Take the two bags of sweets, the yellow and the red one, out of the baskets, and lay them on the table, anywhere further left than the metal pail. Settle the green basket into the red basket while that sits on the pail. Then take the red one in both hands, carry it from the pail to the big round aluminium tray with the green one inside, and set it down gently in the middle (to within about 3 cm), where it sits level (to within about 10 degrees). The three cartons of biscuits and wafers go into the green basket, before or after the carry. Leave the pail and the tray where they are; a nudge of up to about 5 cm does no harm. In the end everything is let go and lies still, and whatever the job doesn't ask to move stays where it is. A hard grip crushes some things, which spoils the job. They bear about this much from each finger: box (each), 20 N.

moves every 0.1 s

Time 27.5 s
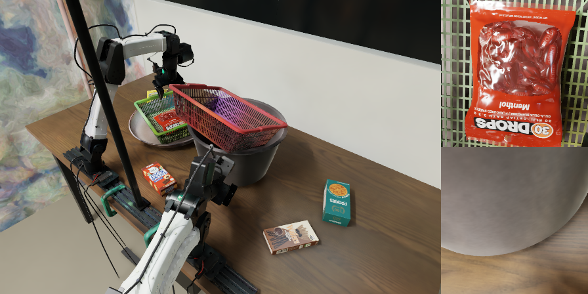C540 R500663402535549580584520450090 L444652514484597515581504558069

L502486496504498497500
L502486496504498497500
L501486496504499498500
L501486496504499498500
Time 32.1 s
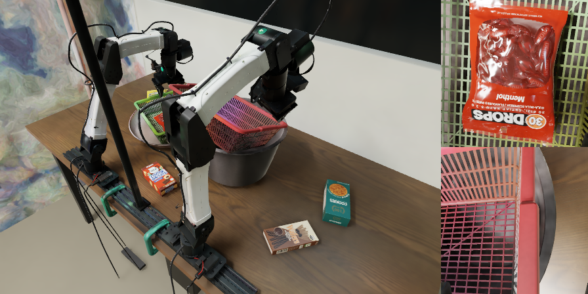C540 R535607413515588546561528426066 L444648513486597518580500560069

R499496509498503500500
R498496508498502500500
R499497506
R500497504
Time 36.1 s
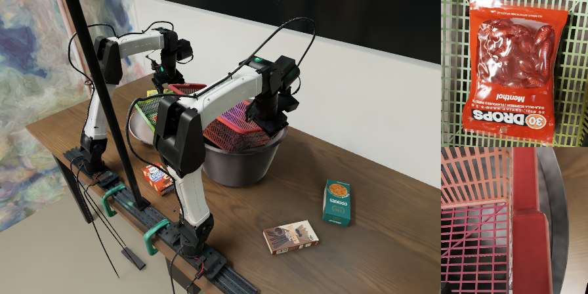C540 R534626418516589542558526423066 L444648513486597518580500560069

R500500500499500500460
R500500500499500500460
R500500500500500500460
R500500501500500500473
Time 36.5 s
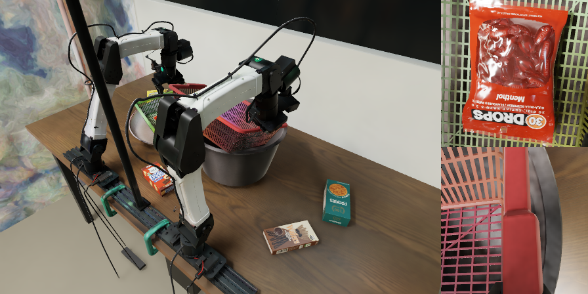C540 R534626417517589541558525422014 L444648513486597518580500560069

R499500501500500501486
R499500501500499501486
R499500501500499501486
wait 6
R500500502
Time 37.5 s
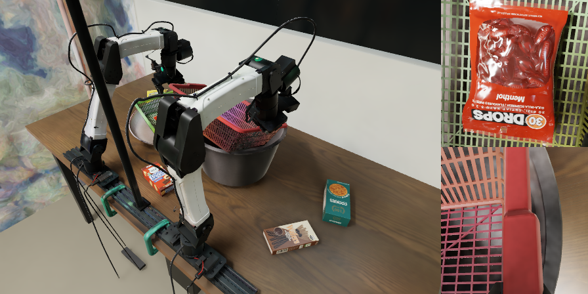C540 R534626417517590541558525422014 L444648513486597518580500560069

R500500502
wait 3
R501493502501499499490
R501486503502499499490
R503478504504499497490
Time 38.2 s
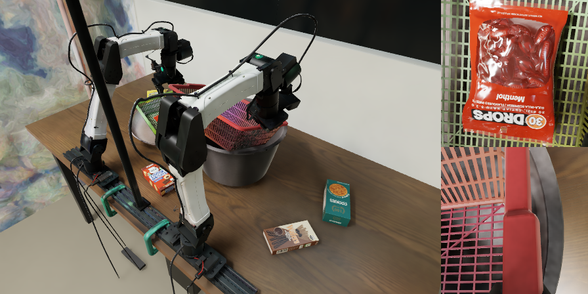C540 R534624418517589542558525423014 L444648513486597518580500560069

R504473504505498496490
R506471505507497493490
R508469507509496491490
R511471509512496488490
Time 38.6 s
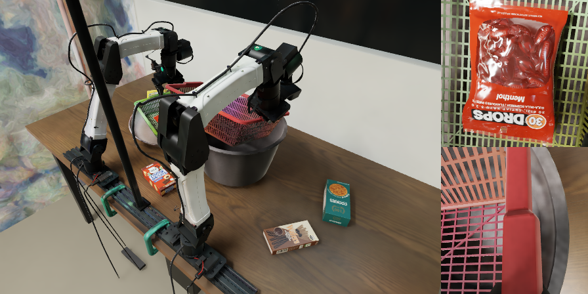C540 R536617420520586547564525428013 L444648513486597518580500560069

R515473510514496487490
R516479508513496487490
R513487504512496489490
R507493501508497493490
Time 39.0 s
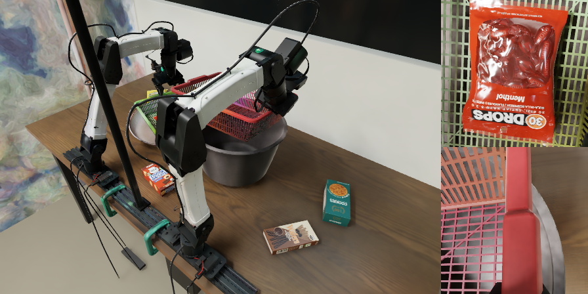C540 R543612425528576559572523435013 L444648513486597518580500560069

R505498499506498495490
R504497501506499496490
R505497500506500496490
R504497499506500497490
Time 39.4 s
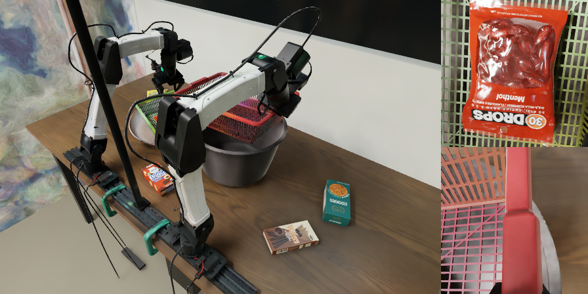C540 R545613427529572562575522438013 L444648513486597518580500560069

R503498498505501498490
R503499497504501498490
R503499497504502498490
R502498496504502499490
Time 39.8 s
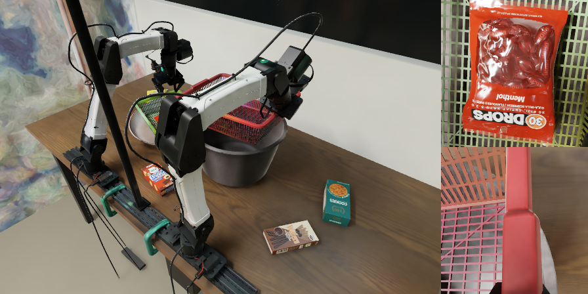C540 R547615428530571564577522440013 L444648513486597518580500560069

R500497495504502500490
R499494495504502500490
R498494495503503500490
R498494495503503500490
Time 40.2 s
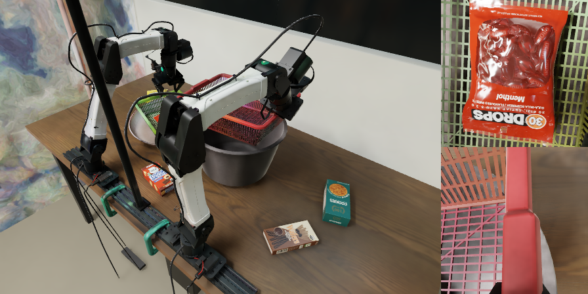C540 R547615428530571564577522440013 L444648513486597518580500560069

R499494495503503500490
R499494495503503500490
R499496497502503500490
R499498499
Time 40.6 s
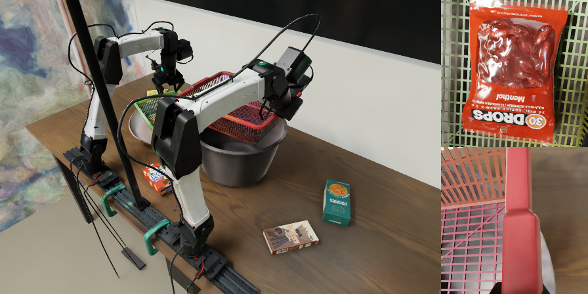C540 R547613427531569566576523439013 L444648513486597518580500560069

hold
hold
hold
hold
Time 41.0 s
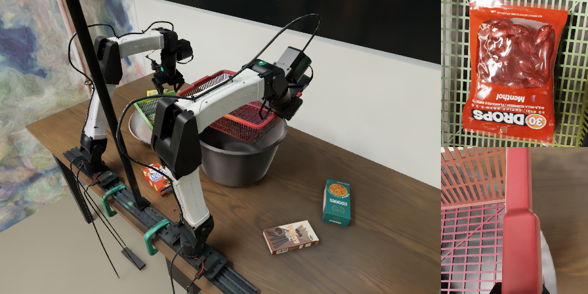C540 R547613427532569566575524439013 L444648513486597518580500560069

hold
R501504501501499501490
R502507501501499502490
R501509502502499503490
R501509502502499504490
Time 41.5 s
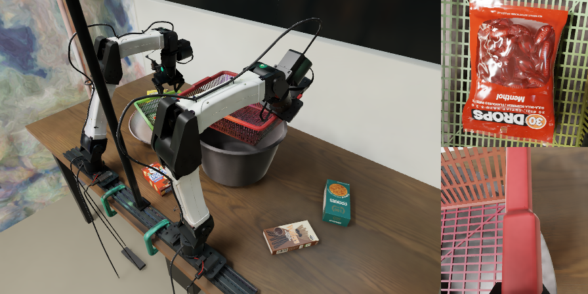C540 R547615427531568566575525439013 L444648513486597518580500560069

R501509502502499504490
R500506502502499503490
R500507502502499503490
R500508502502499503490
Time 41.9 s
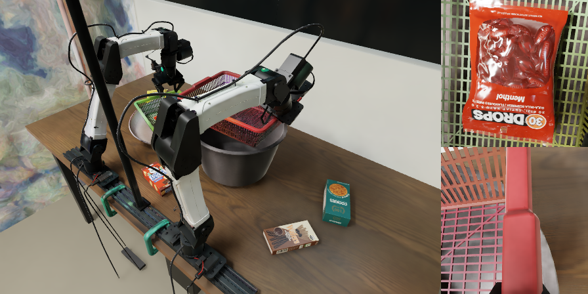C540 R548617427530568567575527439013 L444648513486597518580500560069

R500506501501499503490
R499503501
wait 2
R498501501
R496502501501498502490
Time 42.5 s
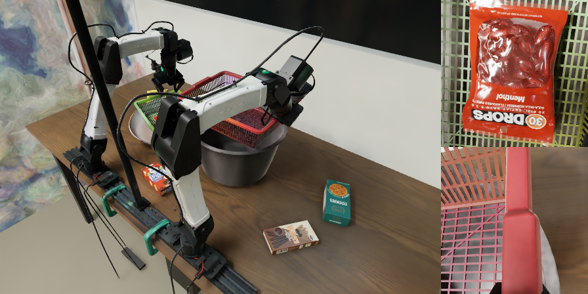C540 R548618428529568568575528440013 L444648513486597518580500560069

R497505501
R498508501
R500506500
R500503500
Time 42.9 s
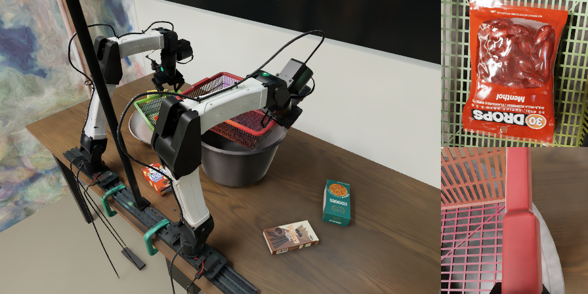C540 R547620428527568568575530441013 L444648513486597518580500560069

hold
hold
hold
R500501500500500500537
R500500500500500500537
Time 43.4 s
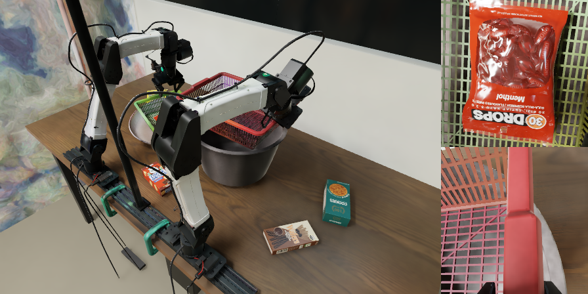C540 R547620428526567569575531441036 L444648513486597518580500560069

R500501499500500500526
R501501498
R501502498
R501501498
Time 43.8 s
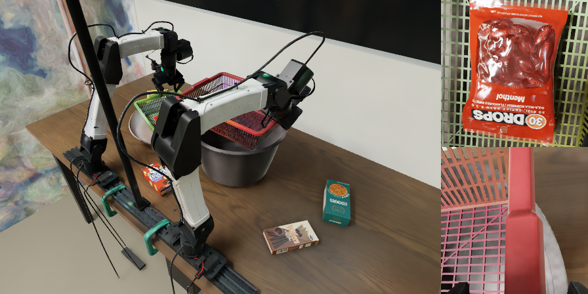C540 R547620428526567569575532441048 L444648513486597518580500560069

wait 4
R500488496
R499476493
R501461490498502499500
R504451490498504498500
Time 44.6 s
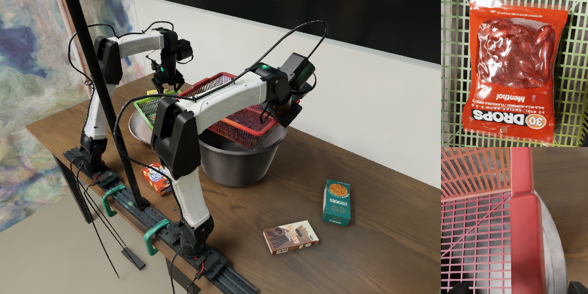C540 R544614424525570567573532439048 L444648513486597518580500560069

R511467481494506500500 L498508500
R517487471491509503500 L497517500499501500500
R520500464490510504500 L495522498498502500500
R518505463489510503500 L494525498498503499500
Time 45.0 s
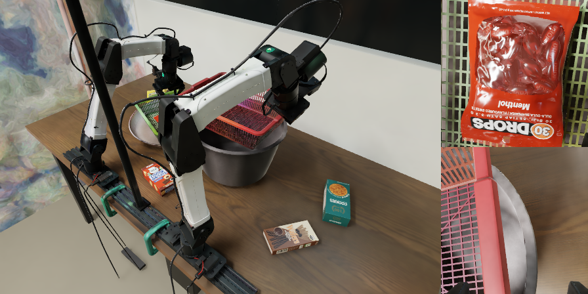C540 R547609413527578557564530429049 L444656512485597517581502559069

R515508463489510501500 L493528498498503497500
R513511463489510501500 L493528497498504497500
R510508473491507500500 L493514498498503496500
R506514473491507501515 L494510499499503496500
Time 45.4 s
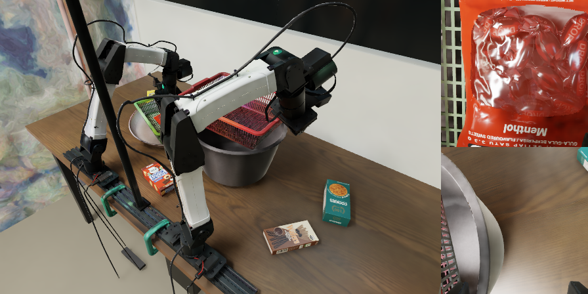C540 R550612402530583547555525421052 L442668511485598514583505556069

R503521470490508501515 L496513501500503495500
R501527464488510502507 L494519500499503495500
R501519472490508501500 L495511499499502496500
R502519472490508500518 L497506501499502496500
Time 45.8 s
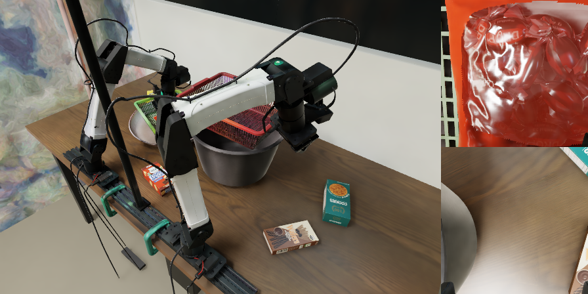C540 R549619393531588536547519414067 L441676511487598513584504554069

R502523470490509500518 L500505503500501496500
R501526466489510500509 L500508504500501497500
R501520472490508500500 L499507502
R501517475491507500509 L499508502
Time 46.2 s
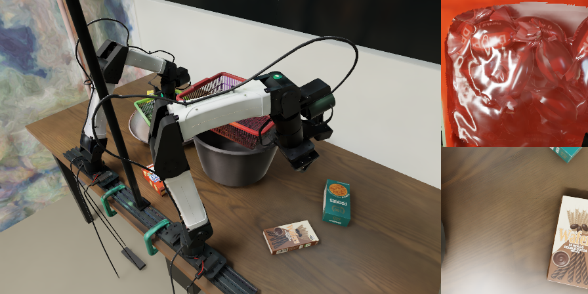C540 R549627384532591525539512408082 L442678512489598515584502554069

R502515478492506499509 L499509502
R502515479492506499505 L498510502
R501512482493505499500 L498509501
R501510484494505500500 L498507501
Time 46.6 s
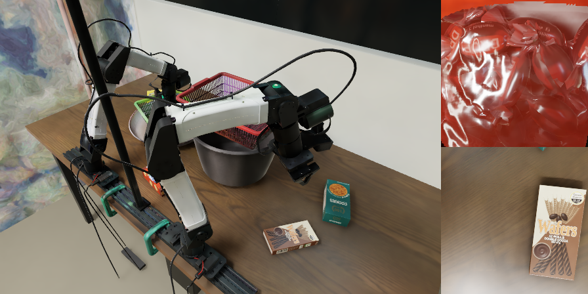C540 R548631378534592518533506406088 L442680513489598515585501553069

R502508487495504500500 L498507501
R502507489495503499500 L497507501
R502506490496503499500 L497507501
R501506490496503500500 L497507501
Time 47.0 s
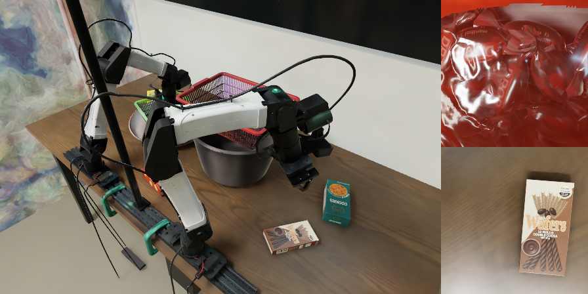C540 R548634375534593514530503405088 L443681513489598515585501553069

R502506490496503500500 L497507501
R502505492497503500500 L496506501
R502503494497502500500 L496505501
R502501496 L496505501
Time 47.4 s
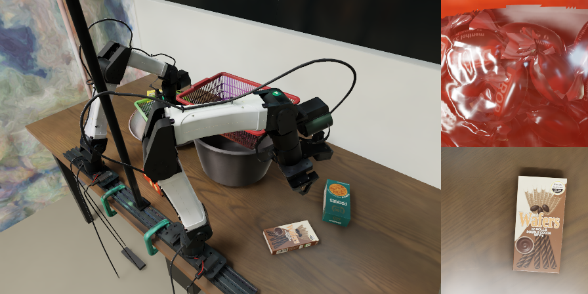C540 R548635374534593512529502404088 L443681513490598515585501553069

R502500497 L496505501
R502500498 L496505501
R501500498 L496504500
R501500498 L496504500
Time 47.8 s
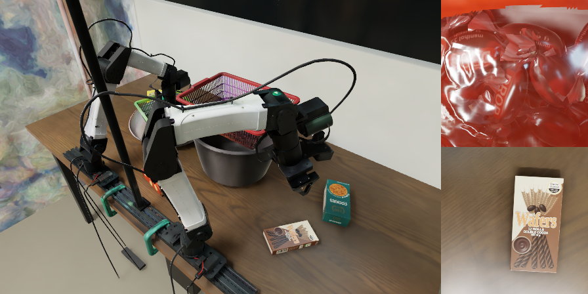C540 R548635373535593511528500404088 L443682513491599514585500553069

L497504500
L497503500
L497503500
L497503500
L497503500500499501492
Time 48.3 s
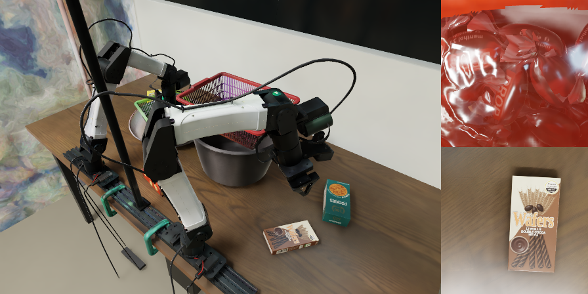C540 R549635373535593510528500404088 L443682513491599514585500553068

L497503500500499501492
L496503499499499501484
L495503499499499501484
L495503498499500502484
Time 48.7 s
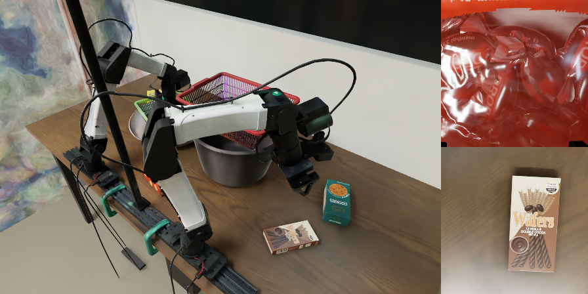C540 R549635373535593510528500404088 L443682514492599515585499553049

L495503497499500502484
L495503497499500502484
L495503497499499502484
L495503497499499502492
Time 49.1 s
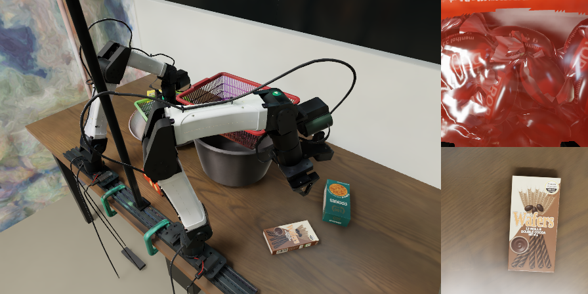C540 R549635373535593510528500404088 L443682514492599515585499553044

L495503497499499502492
L495503497499499502492
L495503497
L495503497
L495503497
L495503497
L495503497
L495503497
L495503497
L494488498498502502490
L493473499497504503490
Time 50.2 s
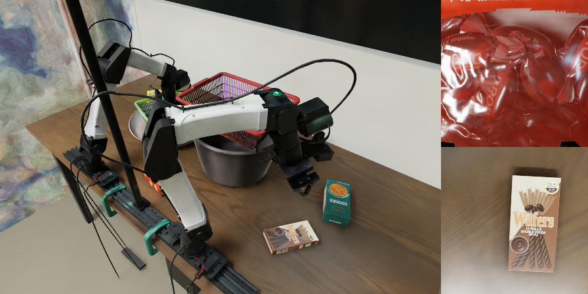C540 R549635373535593510528500404088 L442681513490599512585502553044

L491452506497508502490
L497433517500510498490
L500421527504513494490
L497420527505515493490
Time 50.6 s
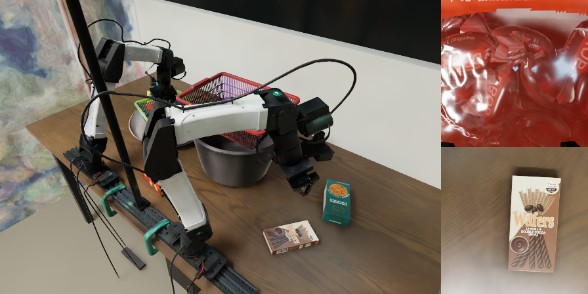C540 R549635373535593510528500404088 L435666515486599506588510546044

L486427529504517493490
L478433531504520493490
L473454530503520494490
L472473526503521495490
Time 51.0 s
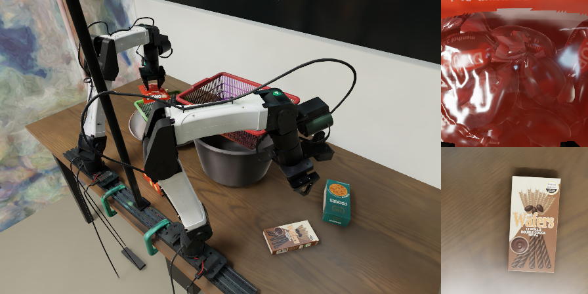C540 R549635373535593510528500404088 L425650525490599508594506534044

L472485521501521495490
L485486513502517496490
L485489513503516495490
L482491516504516495490
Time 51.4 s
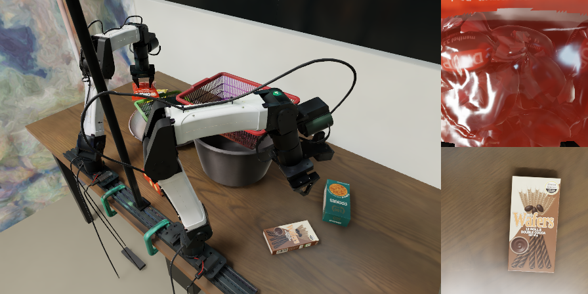C540 R549635373535593510528500404088 L415651531493600507598505521044

L476495518503518495490
L481494511502514497490
L482495512502515497490
L481496514502516496490
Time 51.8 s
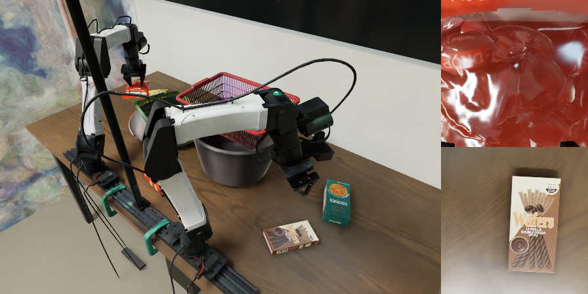C540 R549635373535593510528500404088 L405653536495600507599504510044

L477497519502517496490
L482493516503513496490
L484491518506515496490
L482488520508517495490
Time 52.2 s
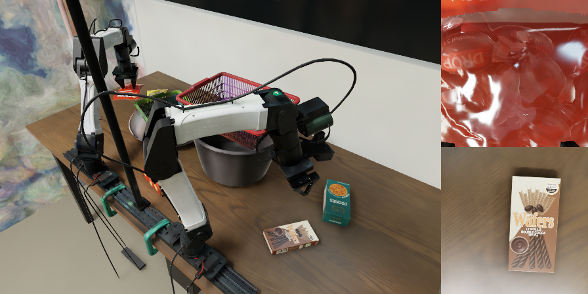C540 R549635373535593510528500404088 L394657539497600505600503499044

L478491522508520495490
L476503517507521496490
L481511513507522496490
L488515503505522497490
